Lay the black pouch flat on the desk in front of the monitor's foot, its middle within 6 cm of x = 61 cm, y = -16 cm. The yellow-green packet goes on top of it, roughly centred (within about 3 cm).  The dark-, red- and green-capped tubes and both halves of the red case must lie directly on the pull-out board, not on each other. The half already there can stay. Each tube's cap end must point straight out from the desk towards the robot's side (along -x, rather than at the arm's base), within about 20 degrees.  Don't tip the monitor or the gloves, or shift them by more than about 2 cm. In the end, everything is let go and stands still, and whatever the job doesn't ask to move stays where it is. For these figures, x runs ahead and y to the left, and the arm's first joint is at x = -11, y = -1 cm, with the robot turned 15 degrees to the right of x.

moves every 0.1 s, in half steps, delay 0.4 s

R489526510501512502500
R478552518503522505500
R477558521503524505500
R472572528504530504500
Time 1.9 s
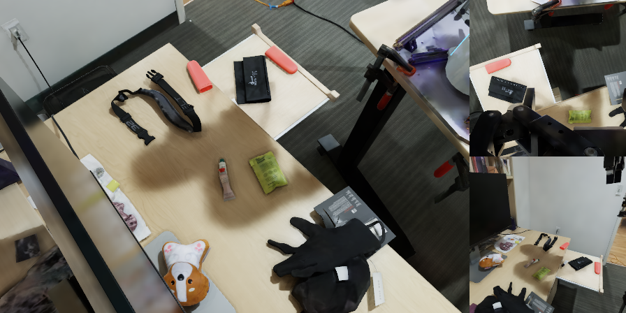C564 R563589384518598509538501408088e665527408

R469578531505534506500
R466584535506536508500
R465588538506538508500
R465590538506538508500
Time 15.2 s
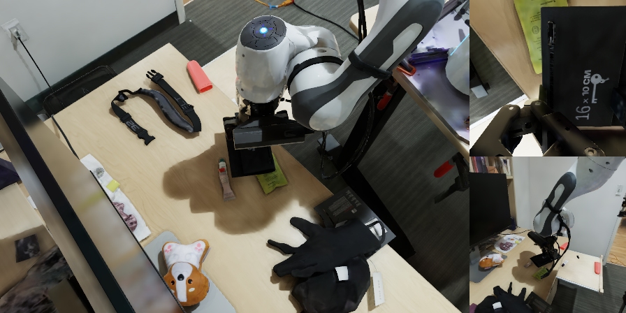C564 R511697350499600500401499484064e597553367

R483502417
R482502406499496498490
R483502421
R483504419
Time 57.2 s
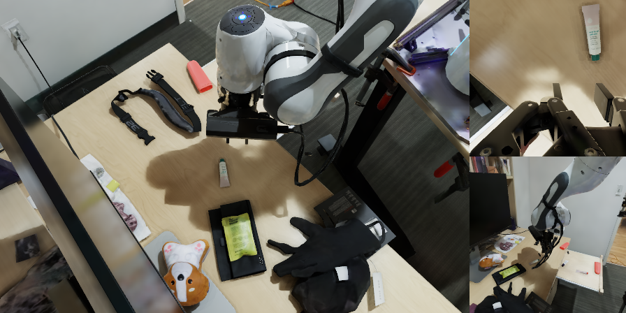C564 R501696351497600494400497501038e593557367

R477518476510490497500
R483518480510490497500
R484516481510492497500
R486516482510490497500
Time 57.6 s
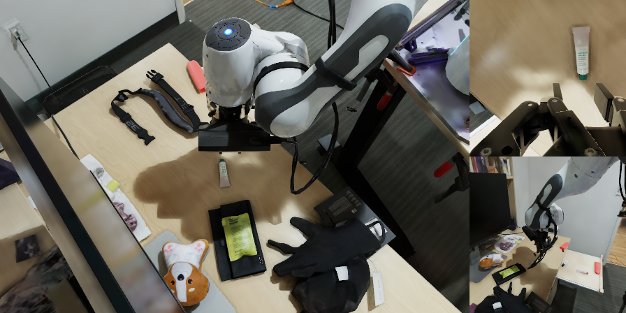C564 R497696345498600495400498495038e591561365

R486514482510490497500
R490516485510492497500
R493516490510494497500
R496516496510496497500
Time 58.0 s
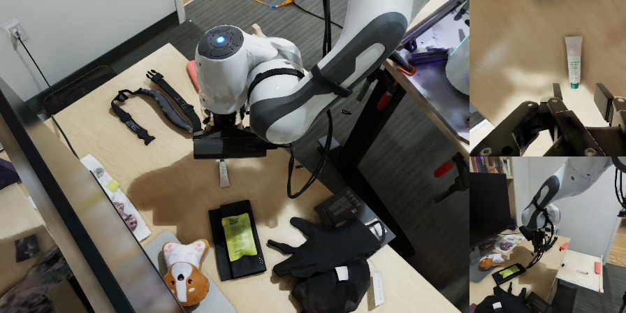C564 R494696342499600496400498492038e590563364

R496516497510496497500
R499516498510496497500
R500516500510496497500
R497514499508498498500
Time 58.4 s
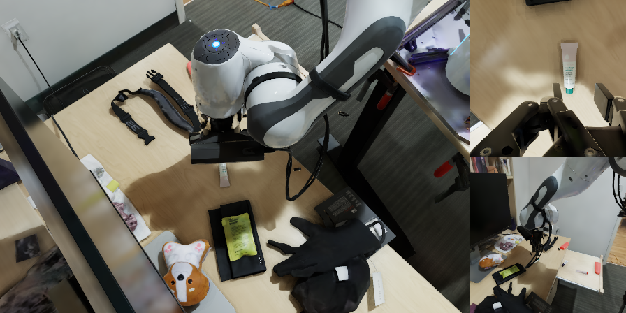C564 R493696340499600496401498490038e590565363

R496510502506500499500
R496504502
hold
R499496503
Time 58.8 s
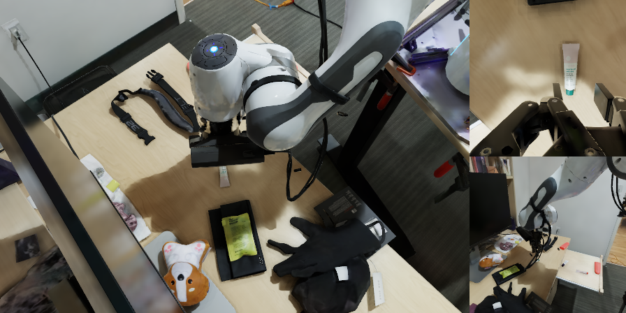C564 R493697339500600498401500487038e589566362

R501496502
R503496501
R504498500
R504498500
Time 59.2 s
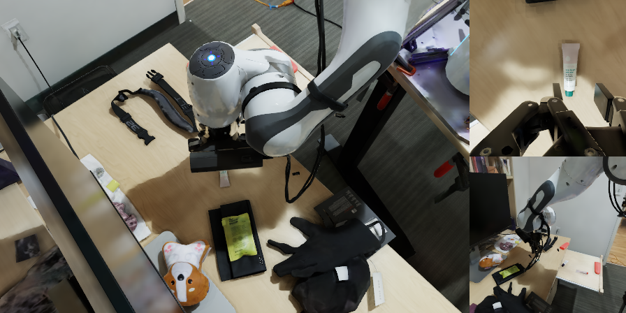C564 R492698339500600500401500487038e589568361

R504498500
R504498500
R504498500
R504520500
R504538500
R504552500499498498500
R501546497
R494544496
R487538493496498504500
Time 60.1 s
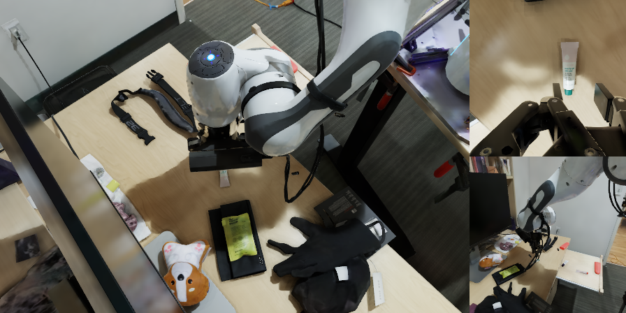C564 R492699340500600501401500488038e589568361

R483536493496498504500
R483534493496498504500
R482532491494498505500
R482532491494500505500
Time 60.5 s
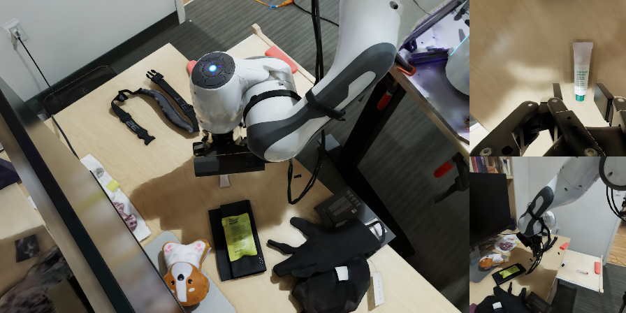C564 R495704341502600502401503487038e588570360

R482530491493500504500
R482528491493500504500
R482522491493500504500
R482518491493500504500
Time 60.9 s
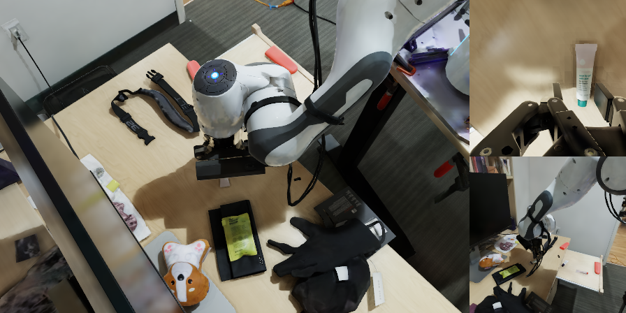C564 R495708341502600503401502487038e587572359

R484514490493500504500
R484512490493500504500
R484510490493500504500
R484510490493500504500
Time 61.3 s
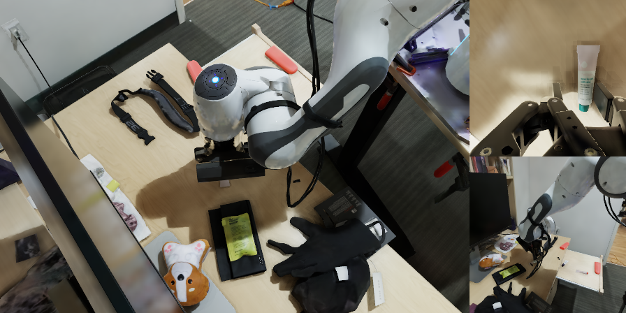C564 R495710341502600503401502487038e586574359

R487510493495500503500
R491508496
R495506498
hold
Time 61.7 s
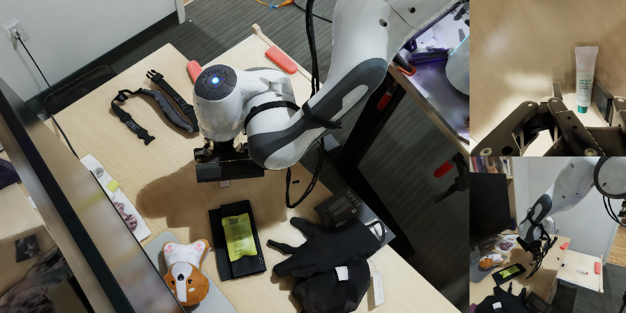C564 R494710340501600502401501487038e586574359

hold
hold
hold
hold
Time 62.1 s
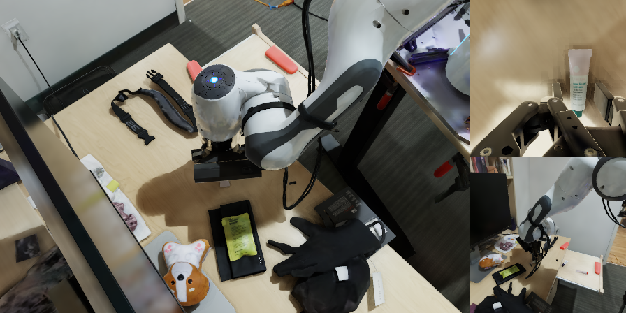C564 R493712340500600501401500487038e585576360

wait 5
R503498501500500500462
R503498501500500500462
R503498501500500500464
R503498501500500500475
R503498501500500500483
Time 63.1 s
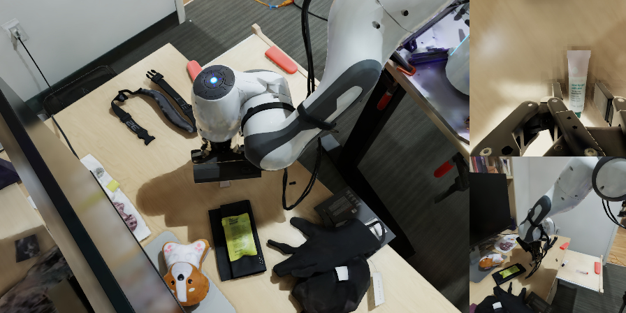C564 R493712340500600500401500487037e585576360

R503498501500500500483
R503498501500500500483
hold
hold
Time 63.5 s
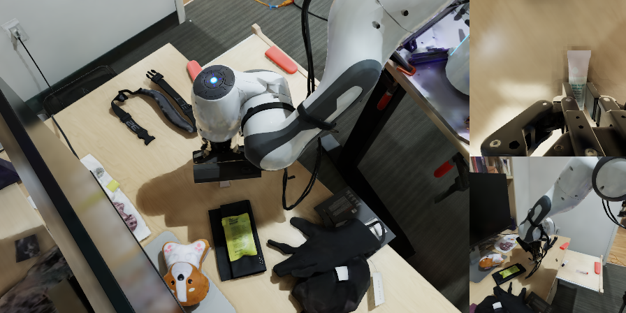C564 R493712340500600500401500487017e585576360

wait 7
R500476500
R500456500
R512436532500516500490
R526426565502532499490
R540444592501536497490
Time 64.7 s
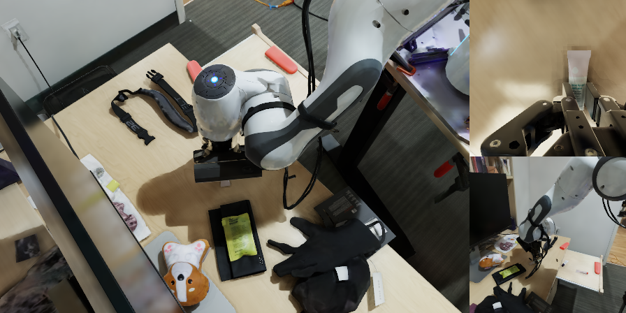C564 R493712340500600500401500487017e585576360

R548464599501534497490
R550484598501530497490
R538496570502522499490
R533502569502522499490
